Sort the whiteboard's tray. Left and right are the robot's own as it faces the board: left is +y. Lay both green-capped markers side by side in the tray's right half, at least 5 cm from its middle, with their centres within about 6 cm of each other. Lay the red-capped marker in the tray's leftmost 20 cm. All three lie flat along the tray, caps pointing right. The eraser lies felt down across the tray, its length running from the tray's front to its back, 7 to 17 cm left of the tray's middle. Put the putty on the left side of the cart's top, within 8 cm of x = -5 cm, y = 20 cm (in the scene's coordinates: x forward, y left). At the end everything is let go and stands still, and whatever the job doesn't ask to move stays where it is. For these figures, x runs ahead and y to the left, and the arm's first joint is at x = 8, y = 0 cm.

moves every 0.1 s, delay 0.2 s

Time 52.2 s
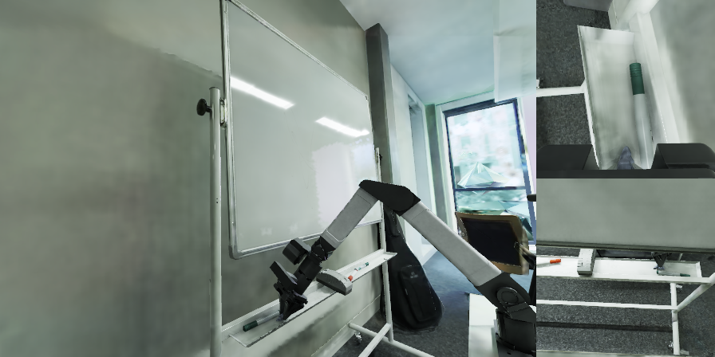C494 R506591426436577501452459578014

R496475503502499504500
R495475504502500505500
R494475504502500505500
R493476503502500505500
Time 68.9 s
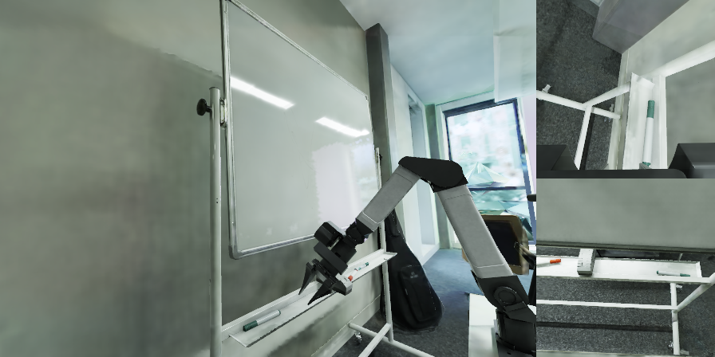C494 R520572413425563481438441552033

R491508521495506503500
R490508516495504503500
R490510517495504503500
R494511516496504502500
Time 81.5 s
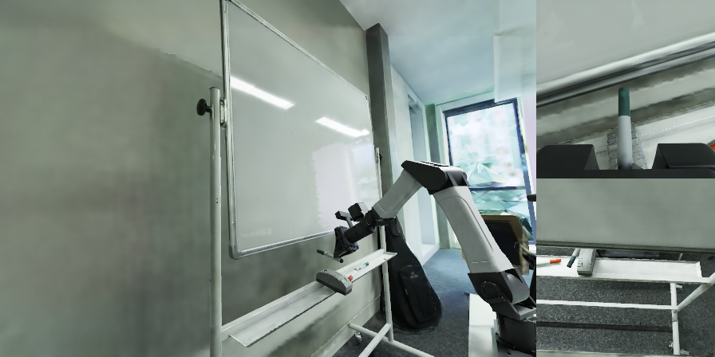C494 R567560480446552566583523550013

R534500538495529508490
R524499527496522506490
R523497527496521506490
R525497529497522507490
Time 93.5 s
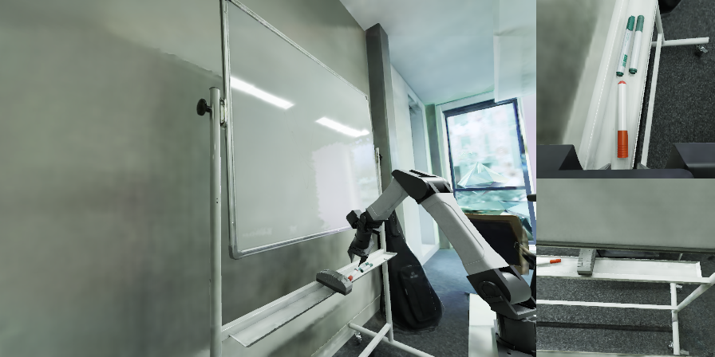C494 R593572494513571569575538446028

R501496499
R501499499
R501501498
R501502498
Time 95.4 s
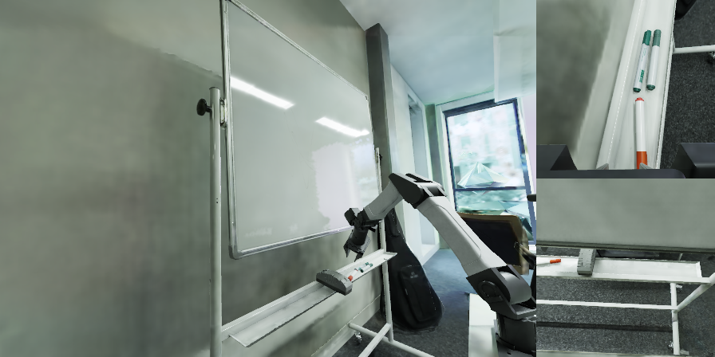C494 R593571505512568572575541449033

R507540513495499499500
R507540512495499499500
R507541509494500499500
R505539508494500499500
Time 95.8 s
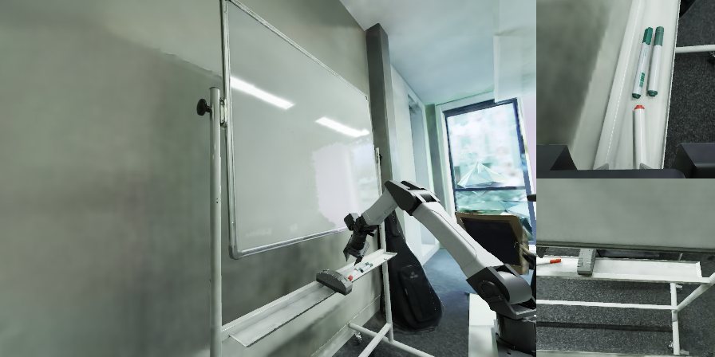C494 R594577510512569572576540448033

R505534504495500499500
R505533501494500499500
R506534500494500499500
R506535501494500499500
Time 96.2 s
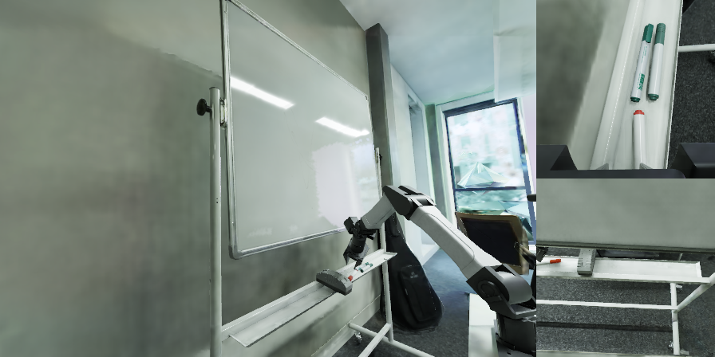C494 R595581513512569571576540448033

R507537499493500499500
R506537498493500499500
R506534498494500499500
R505533497494500499500
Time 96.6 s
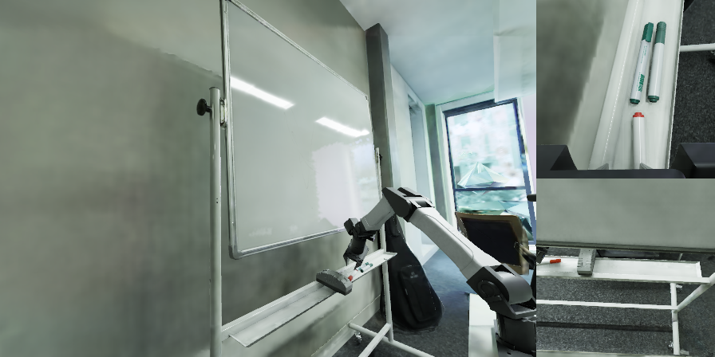C494 R595583515512570571576540448033

R505533497494500499500
R505531497494500499500
R505530497494500499500
R505529496495500499500
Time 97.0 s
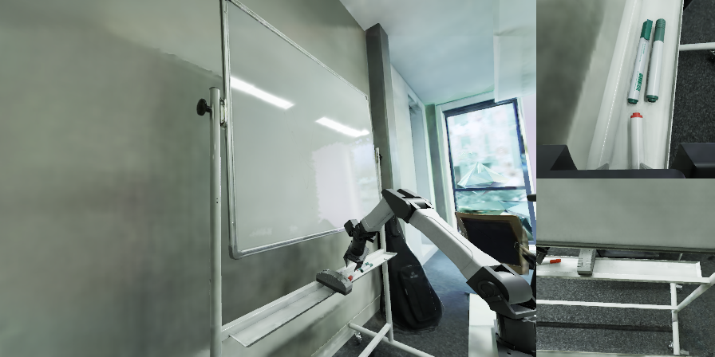C494 R595585515512570570576539448033

R505529496495500499500
R505529496494500499500
R505529496494500499500
R505526496495500499500
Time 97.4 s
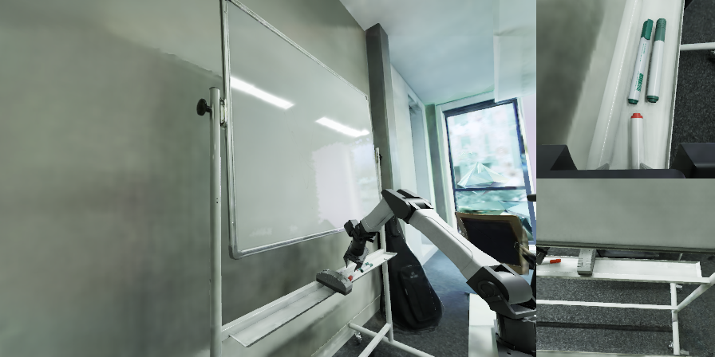C494 R595585515512570570576539448033

R503518495496500499500
R501507497
R500500500500500500500
hold
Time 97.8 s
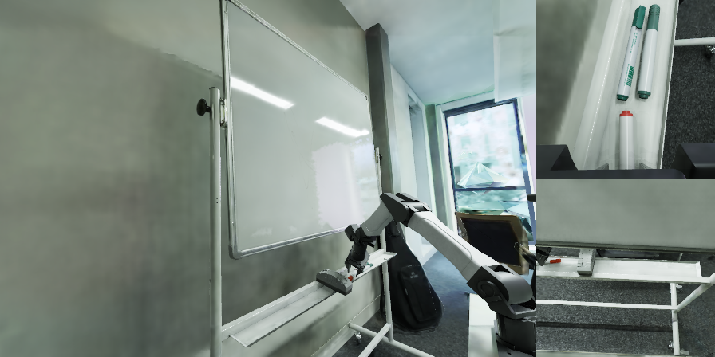C494 R597591514513573568576537446033

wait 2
R500503500
R500506500
R500506500
R500506500
R500506500
R500506500
R500506500
R500505500
R500505500
R500505500
R500505500
R500505500
R500505500
R500505500
R500505500
R500505500500500500466
R500505500500500500466
R500503499500500500480
R500502499500500500486
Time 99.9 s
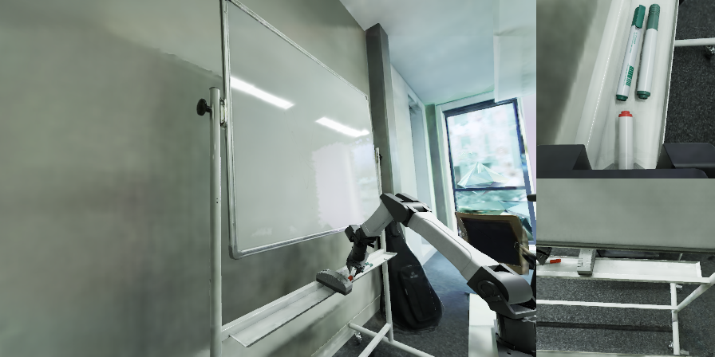C494 R597591515513572568576536447017

R500502499500500500486
R500502499500500500486
R499494498501500502490
R498486498503500503490
R499477497504500504490
R499469495505500505490
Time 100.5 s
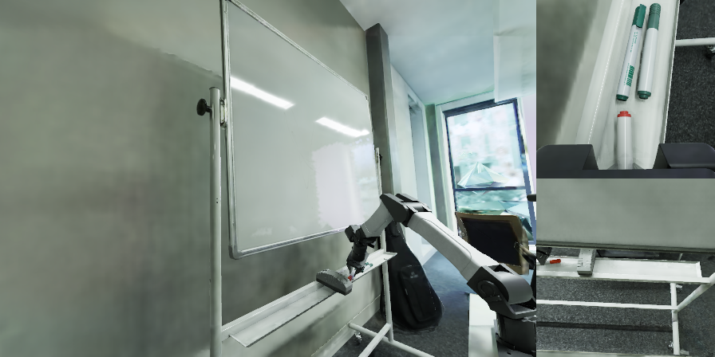C494 R597591515513572568576537447014

R499470495504500504490
R499470496503501503490
R499470497502501502490
R499471497
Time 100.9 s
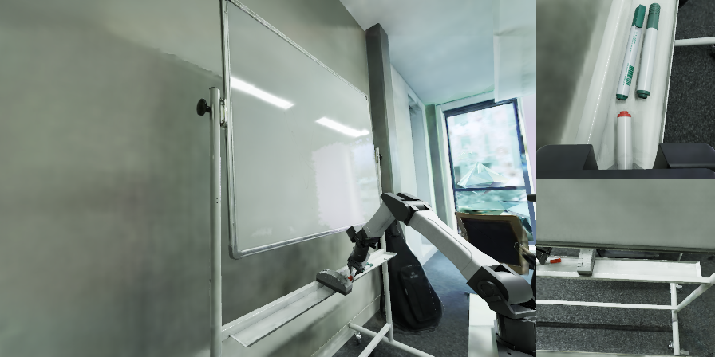C494 R597591514510571570575540448014

R499470497
R499470497
R499471498
R499472501503500502490
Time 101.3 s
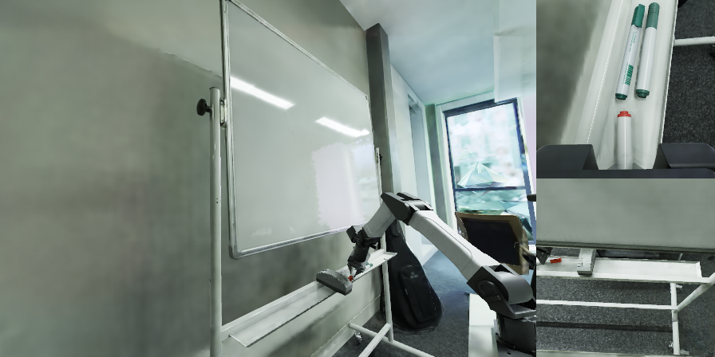C494 R597591514510571569575540448014

R498475505504500501490
R499484505504500501490
R500495503
hold
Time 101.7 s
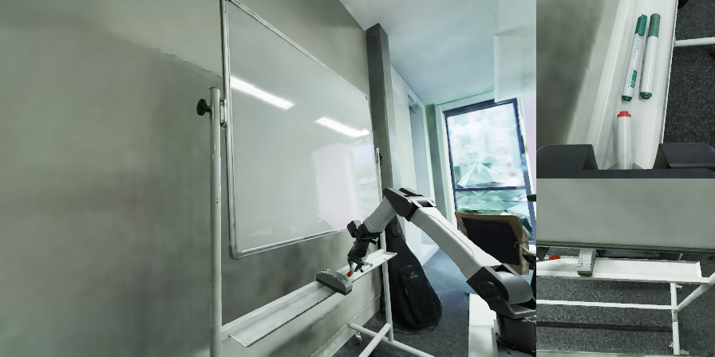C494 R597585513510571570575541448014

R500503501
R500503501
R500503501
R500503501
R500503501
R500502501
R500502501
R500502501
hold
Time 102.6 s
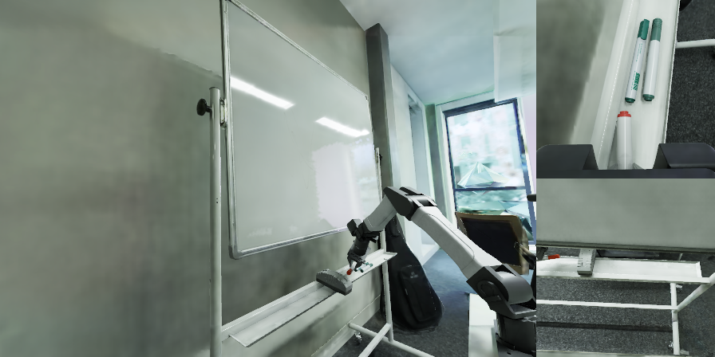C494 R596583513509570571574542448014

hold
R500502500
R500502500
R500503499
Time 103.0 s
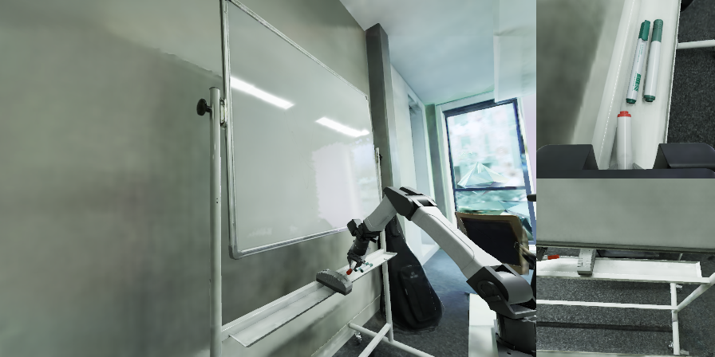C494 R596583514509569572574543449014

R499494496500497498490
R498485493500494497490
R496475486502488495490
R494462483505483493490
R491449479508478491490
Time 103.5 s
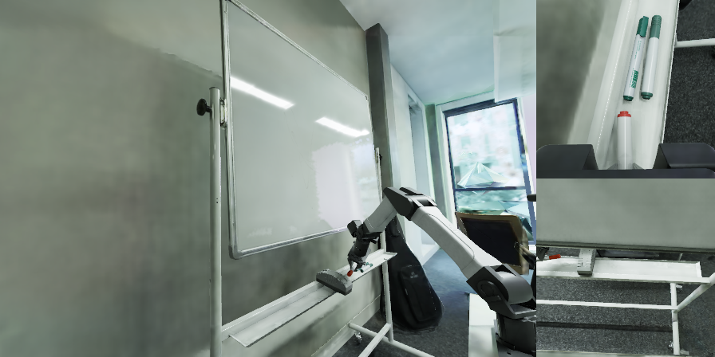C494 R596585512509571570576541449014

R488442481512475491490
R483445478513473490490
R481452475512473489490
R478459472511472488490
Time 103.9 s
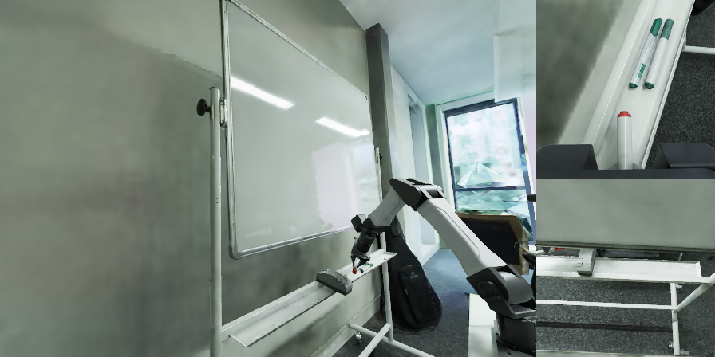C494 R596576503500569573586537465014

R473463470510472487490
R477470480508478491490
R476471479509479491490
R476472476509478491490
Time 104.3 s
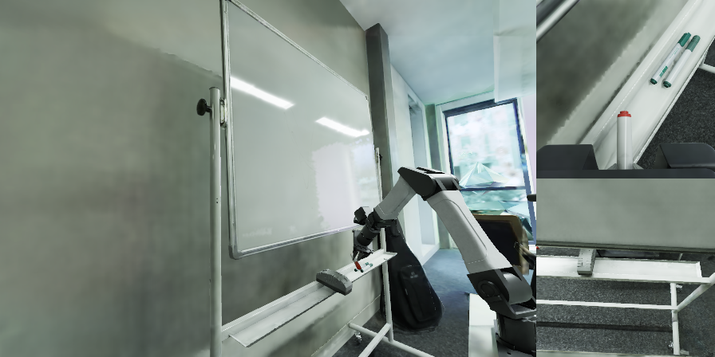C494 R591567494488564576595530489014

R481477478507482492490
R476474477508480492490
R473474475509479491490
R479479477508483492490
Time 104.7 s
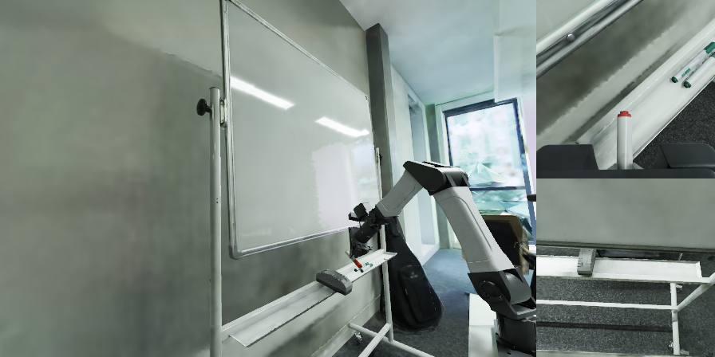C494 R586563487479561576597524508014

R475479475508481492490
R473479474509479492490
R479483478508483493490
R475482475509480492490
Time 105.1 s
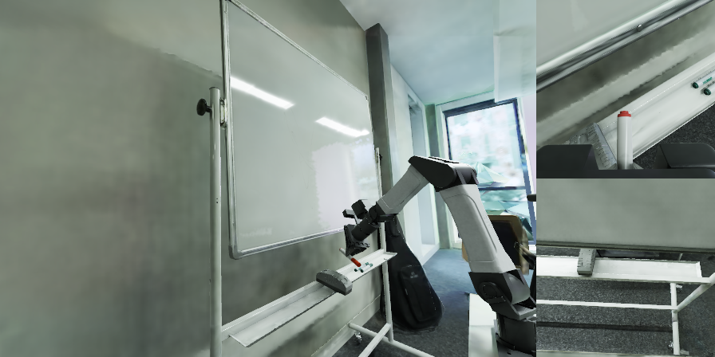C494 R579559479470560574595516526014

R472482474510479492490
R478484479508483493490
R474484476509481493490
R472485475510479492490
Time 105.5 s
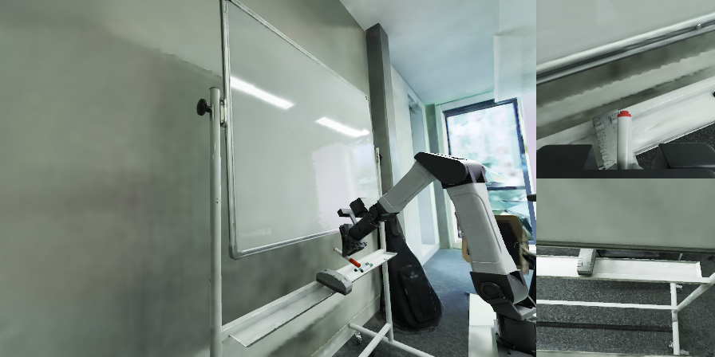C494 R572557471460558571590508543014

R479489479508483494490
R473489476509481493490
R471489475510479493490
R478489480509483494490
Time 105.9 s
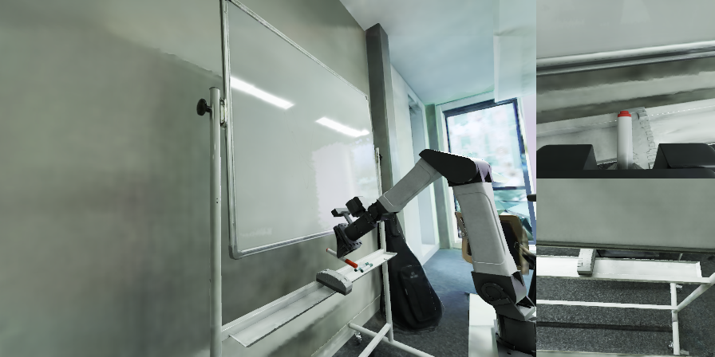C494 R564556464451557566581501559014

R473489478510481494490
R470490478511479494490
R477491483509483495490
R472492479509481495490
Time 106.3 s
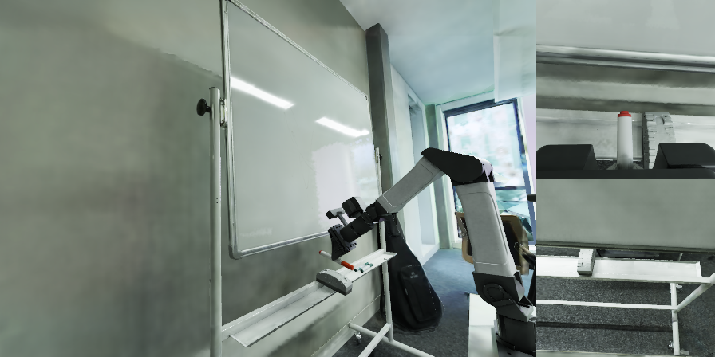C494 R558556457445557561571494570014

R469493478510479495490
R475493483509483496490
R471497480509481495490
R469500479510479494490
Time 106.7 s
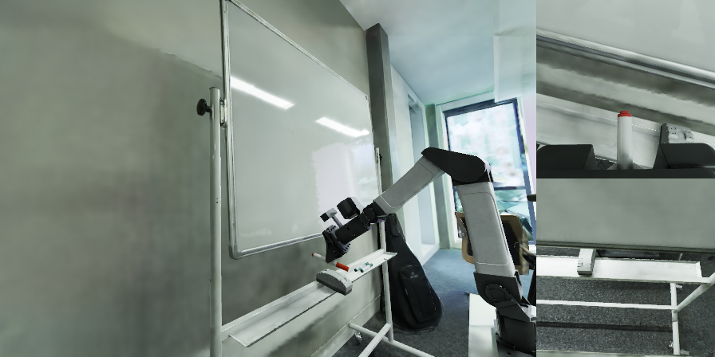C494 R550556452438556554557486581014

R475501483508483495490
R470505481508481495490
R467510481509480494490
R473509486507484494490
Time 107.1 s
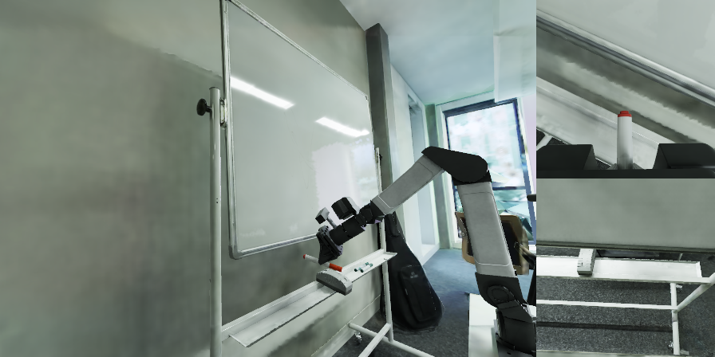C494 R541555444429555545539477589014

R469508484508482495490
R465504486509480496490
R460505485511478496490
R456505483511476496490
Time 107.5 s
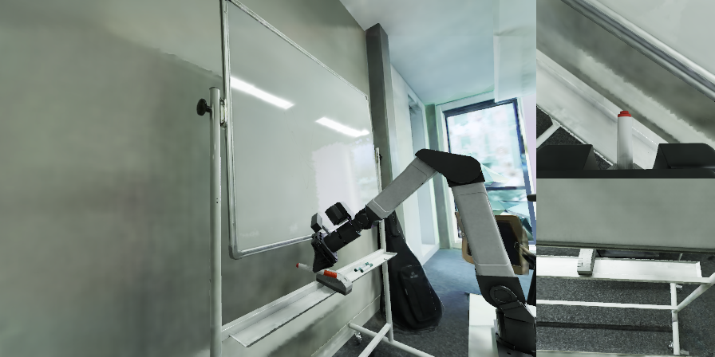C494 R534560438426557535522471593014

R457505483512476496490
R459505486512477496490
R462505487511478496490
R464507487511478496490
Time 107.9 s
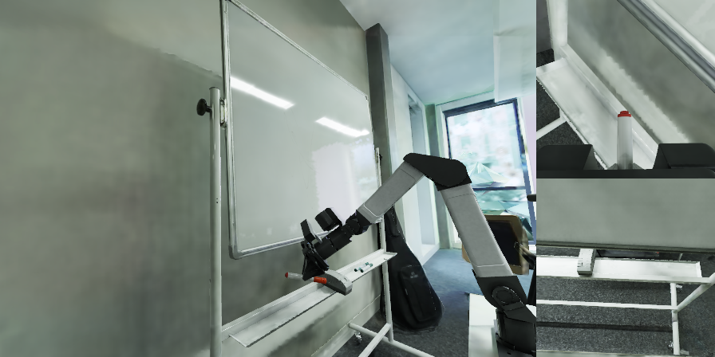C494 R523564432423559523501464593014

R467509486510479496490
R469511485509480495490
R472513485509481495490
R473513485508481495490
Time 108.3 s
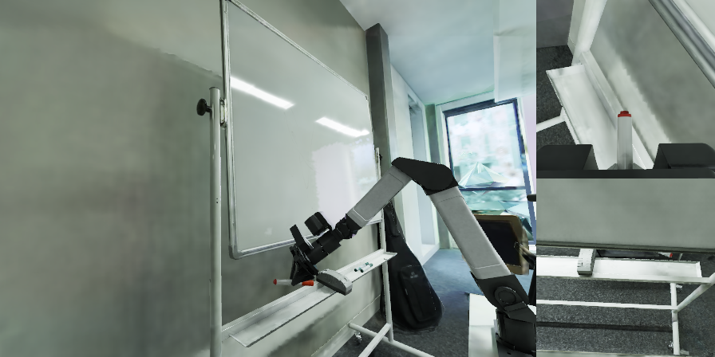C494 R514566429420559515484457589014

R476514485508482495490
R477514485507482495490
R478514485507483495490
R479515485506484495490
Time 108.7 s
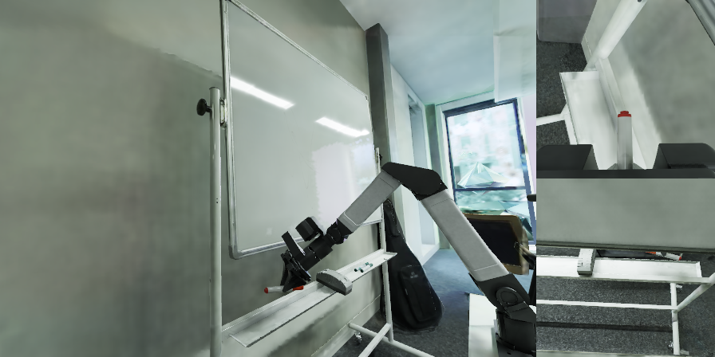C494 R505570425420560505467450580014

R480515485506484495490
R481516485505485495490
R483518485504486495490
R483519485504486495490
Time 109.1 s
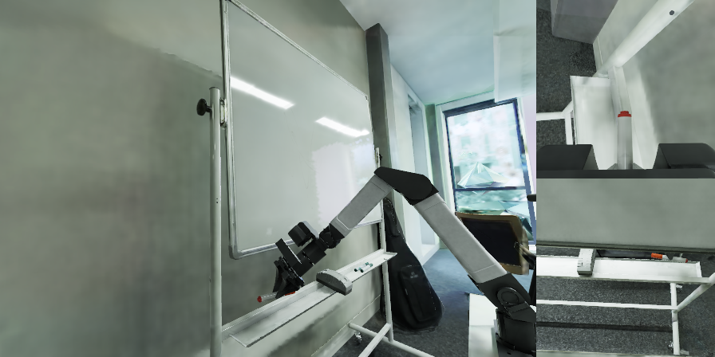C494 R500573422421561498457447573014

R485522487502489495490
R487524489501491495490
R490525491499493495490
R492524492498495495490
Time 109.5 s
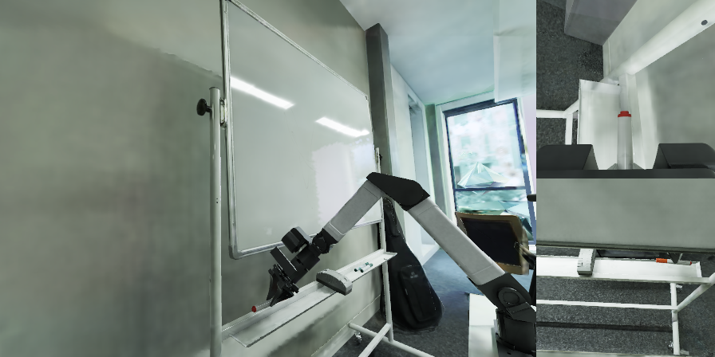C494 R495578419423564492448445565014

R494518493498496496490
R495515494499497496490
R494513494499497497490
R494512495499497497490
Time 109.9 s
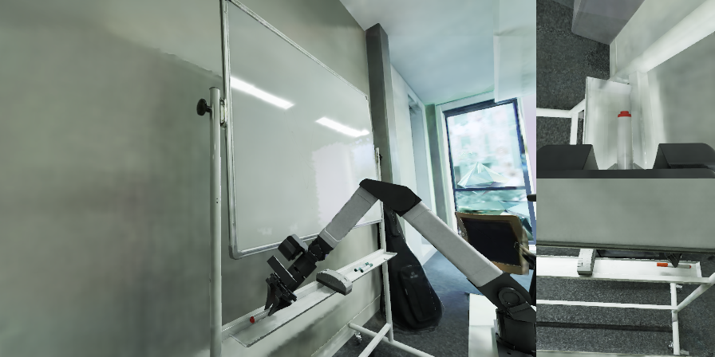C494 R493584419425566489445448565014

R494514494499497497490
R494514493498497497490
R495512494499497497490
R495511494499497497490
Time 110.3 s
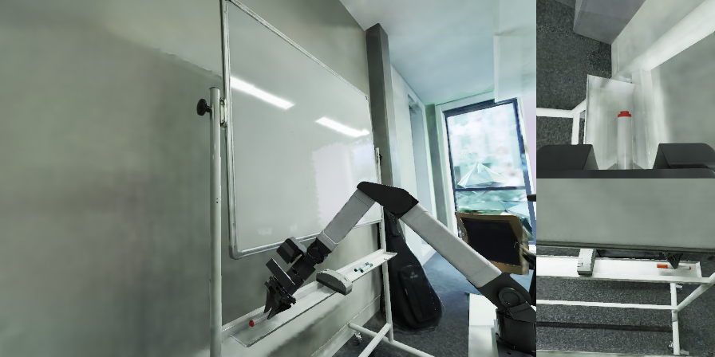C494 R493587419426566488444449565014

R495510494499497497490
R495509494499497497490
R496508494499497497490
R497508493499498497490
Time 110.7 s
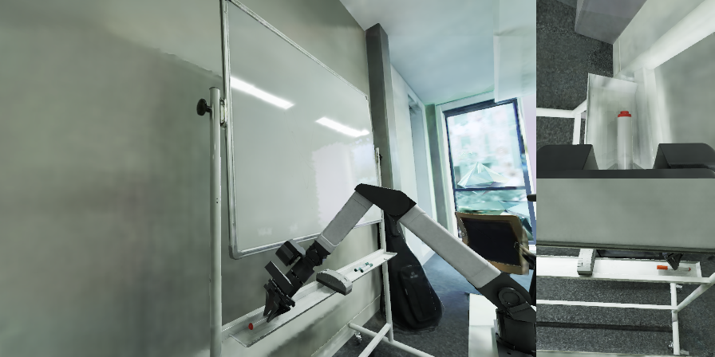C494 R492589419426566487443450565014

R497507493499498497490
R497507493499498497490
R497507494499498497490
R499506495499498498490
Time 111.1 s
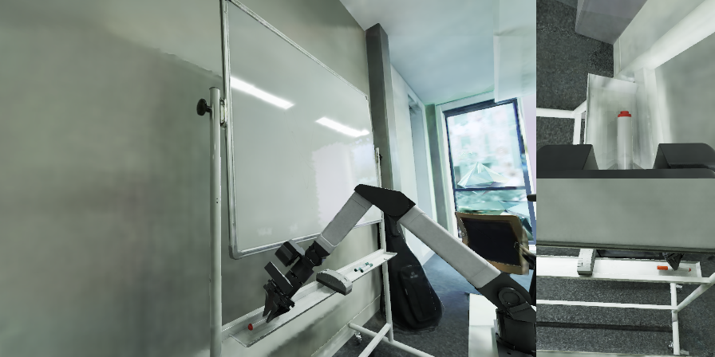C494 R492589419427567487443450565014

R501505496
R501503498
hold
hold
